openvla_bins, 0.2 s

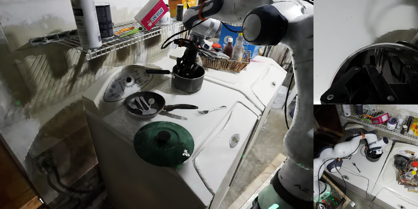R 140 -156 1008, -33 91 24, -74 -41 54, 36. Camera 548, 2 -81 -58

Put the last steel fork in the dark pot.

129 110 112 130 131 127 101
